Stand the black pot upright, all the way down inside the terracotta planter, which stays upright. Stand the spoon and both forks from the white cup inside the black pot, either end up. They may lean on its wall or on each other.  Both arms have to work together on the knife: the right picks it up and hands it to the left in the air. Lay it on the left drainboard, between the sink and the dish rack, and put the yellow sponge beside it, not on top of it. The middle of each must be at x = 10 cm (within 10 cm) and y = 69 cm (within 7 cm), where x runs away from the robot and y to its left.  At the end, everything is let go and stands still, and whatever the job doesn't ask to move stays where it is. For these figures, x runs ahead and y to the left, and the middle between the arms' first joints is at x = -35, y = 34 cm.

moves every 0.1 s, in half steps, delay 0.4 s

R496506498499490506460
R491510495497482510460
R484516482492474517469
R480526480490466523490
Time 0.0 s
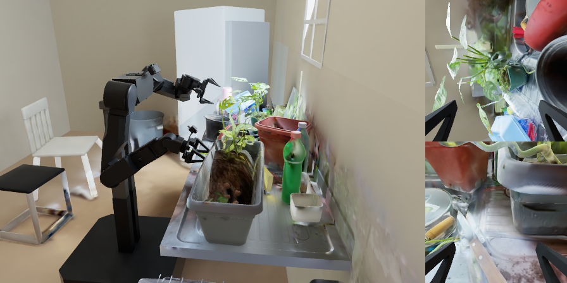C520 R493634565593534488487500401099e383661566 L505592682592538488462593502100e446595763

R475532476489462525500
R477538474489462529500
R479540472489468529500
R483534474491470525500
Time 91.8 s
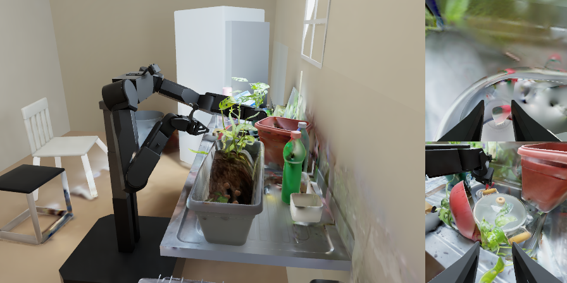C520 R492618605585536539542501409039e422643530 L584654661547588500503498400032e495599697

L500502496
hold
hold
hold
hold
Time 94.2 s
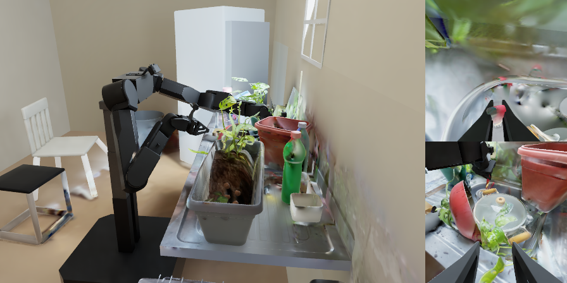C520 R492618605585536539542501409040e422643530 L587646659550587499501498400010e496595696

L505486508
L500496502
L500498496
hold
hold
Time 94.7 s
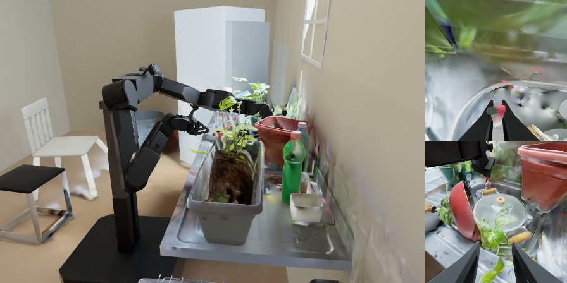C520 R492618605585536539542501409040e422643530 L588643661551586500502499400010e497594697

hold
L506470501499500494491
L510442503501500486491
L521400508500500480491
L527376511499500476491
L530362501499502476491
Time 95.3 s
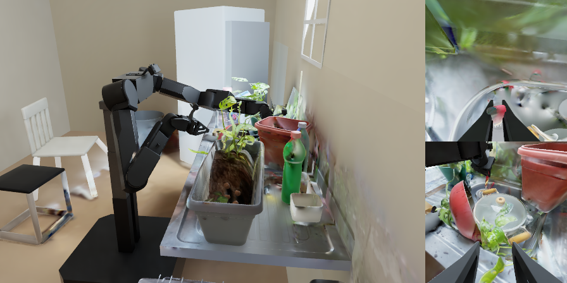C520 R492618605585536539542501409040e422643530 L588643661551586500502498400010e497593698

L525362487498506480491
L508372459498514484491
L494378438501518486491
L482386419501522488491
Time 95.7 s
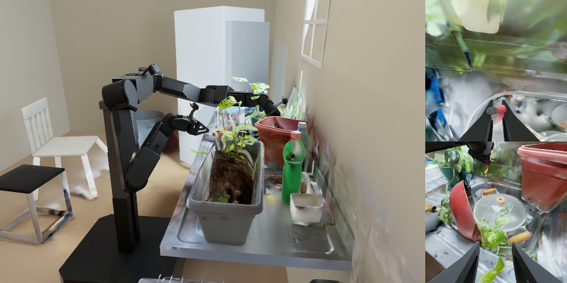C520 R492618605585536539542501409040e422643530 L592625662562579500502499400010e497588701

L479388412501524488491
L478390404501526488491e507462469
L475394392501528488491e508462457
L474400382497528488491
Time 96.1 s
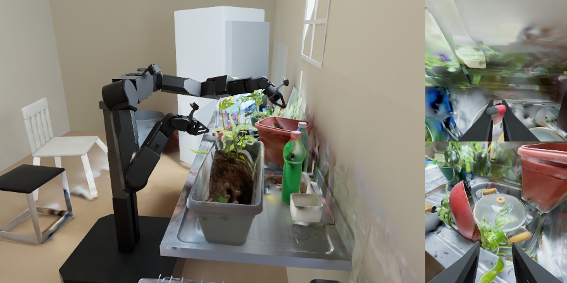C520 R492618605585536539542501409040e422643530 L593600656569572494494498400010e498578701

L474402386499528488491
L475416378499528488491
L477434372497526490491
L480472363497522492491
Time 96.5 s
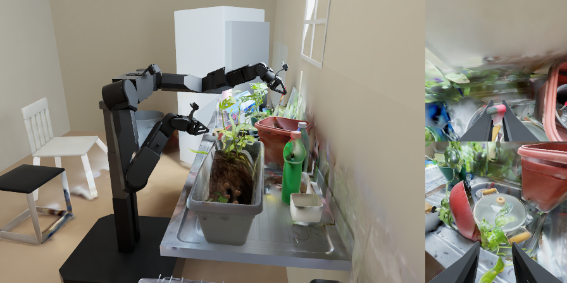C520 R492618605585536539542501409040e422643530 L590579641573566484478501402010e499570697

L481492359497520494491
L484528363500518496491
L488552370500516496491
L498598408502512502491
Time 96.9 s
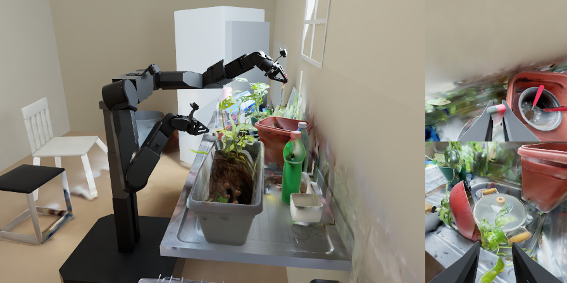C520 R492618605585536539542501409040e422643530 L585562618576558470461504408010e499561686

L506642441503506508491
L518678476503500512491
L519684494505498514491
L518656500505498512491
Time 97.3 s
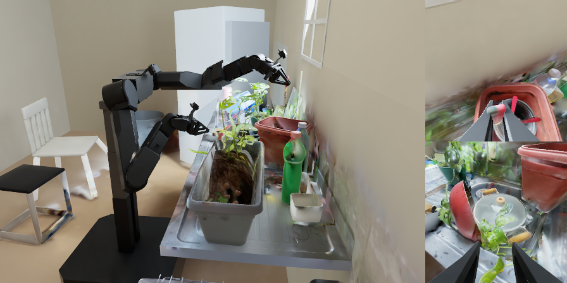C520 R492618605585536539542501409040e422643530 L582563592575552459449506414010e499561671

L509630491505502508491
L500606484505502506491
L499598490505500508491
L497582494503500506491
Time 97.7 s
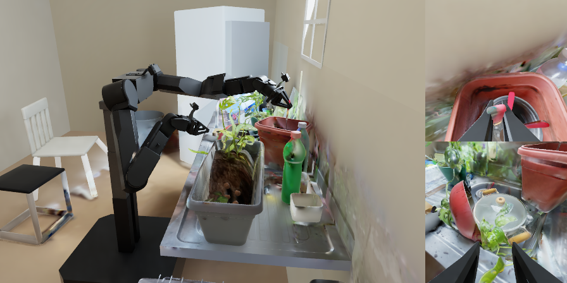C520 R492618605585536539542501409040e422643530 L585589588573554458448505415010e499572665

L496572496
L493552495
L493538495
L493524493
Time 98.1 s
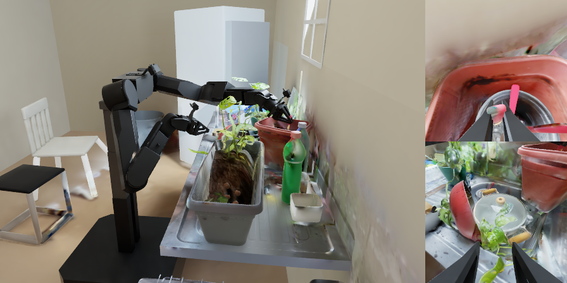C520 R492618605585536539542501409040e422643530 L587604587572556458447505416010e498578662

L493522491
L493522491
L493520493
L496516496
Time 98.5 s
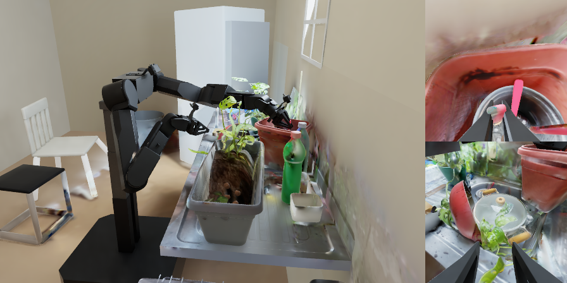C520 R492618605585536539542501409040e422643530 L587609588571556458447505415010e498581662

L498508500
hold
hold
hold
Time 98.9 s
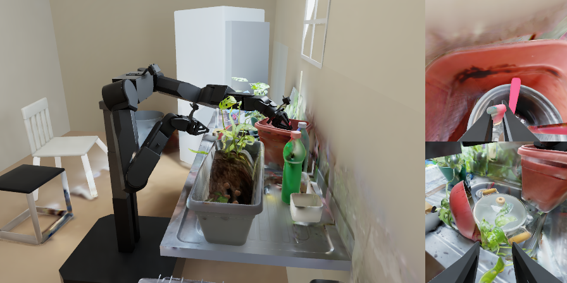C520 R492618605585536539542501409040e422643530 L586611586571557458446505416010e497581661

L500500498500500500518
L500498498500500500518
L500500498500500500516
hold
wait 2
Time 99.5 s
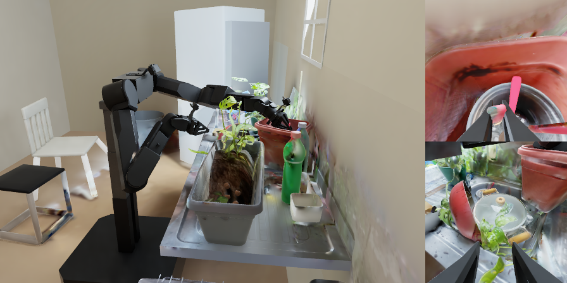C520 R492618605585536539542501409040e422643530 L586612586571557459447505416018e497582661

hold
L493472507
L485446514
L471406515498504498500
L470390537
L453372551498498498500
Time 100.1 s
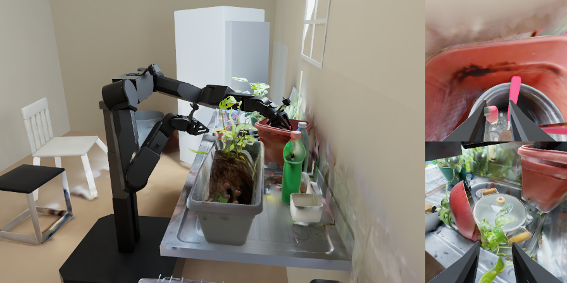C520 R492618605585536539542501409040e422643530 L586612587570558459447505415027e497582662

L433366553496496500500
L420376543496500500500
L418386541498502500500
L432402539498500498500
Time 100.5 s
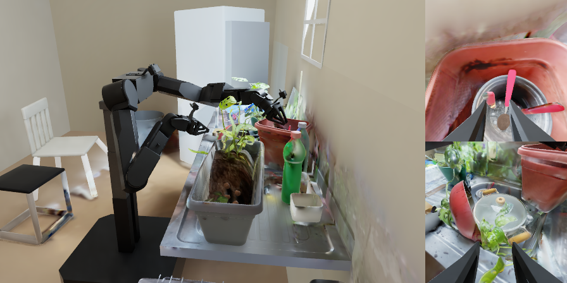C520 R492618605585536539542501409040e422643530 L579603591568563462448504414027e499581669

L446412540498498498500
L461434532
L472444525498500496500
L486462518e499468524
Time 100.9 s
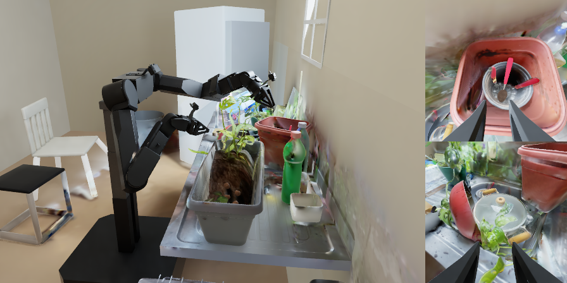C520 R492618605585536539542501409040e422643530 L565586600565568465452501413027e500576681

L497470514e498472518
L499478514
L501484512
L501486510
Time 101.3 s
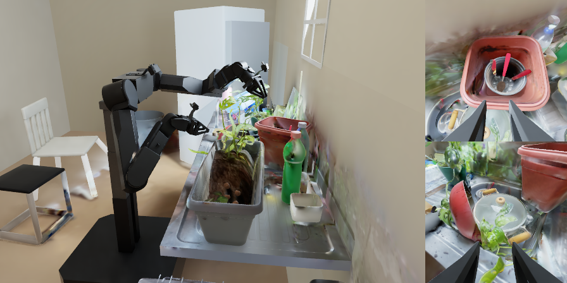C520 R492618605585536539542501409040e422643530 L558577604564568465452499412027e500572686

L501486512
L501486510
L501488506
L498494500
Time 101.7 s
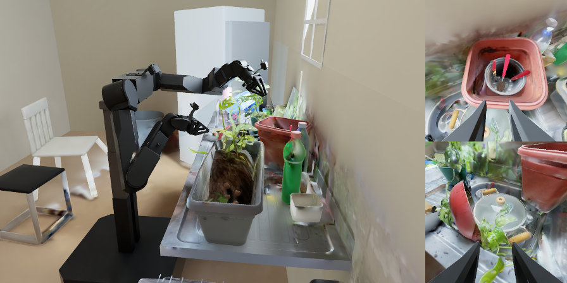C520 R492618605585536539542501409040e422643530 L558576605564568465452500412027e500570687

hold
hold
hold
hold
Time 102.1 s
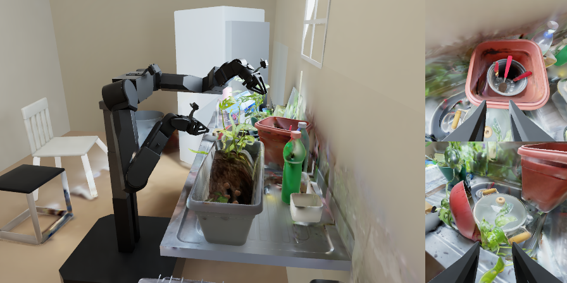C520 R492618605585536539542501409040e422643530 L558574606565567465453500412027e500569688

hold
hold
hold
hold
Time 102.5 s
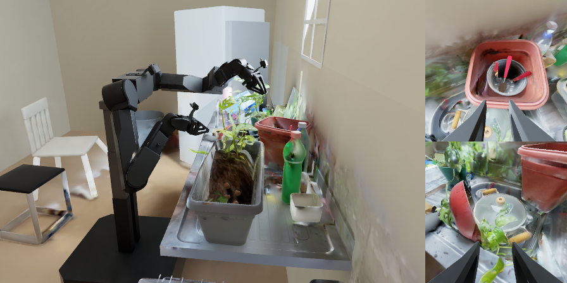C520 R492618605585536539542501409040e422643530 L558574606565567465453500412027e500569688

hold
hold
hold
hold
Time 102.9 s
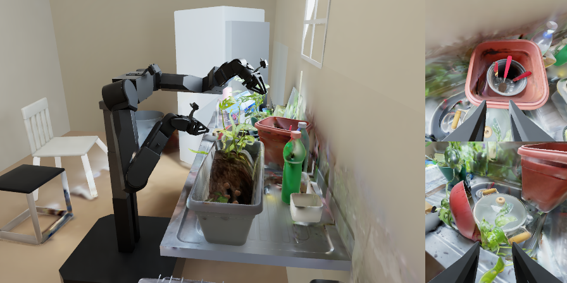C520 R492618605585536539542501409040e422643530 L558574606565567465453500412027e500569688

hold
hold
hold
hold
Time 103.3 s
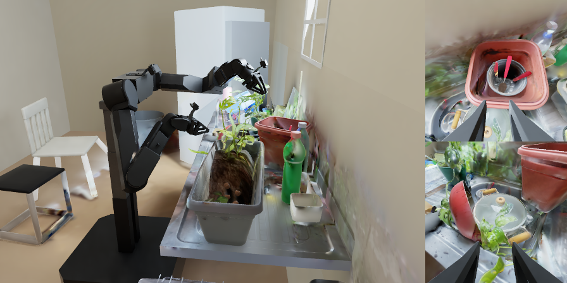C520 R492618605585536539542501409040e422643530 L558574606565567465453500412027e500569688

done
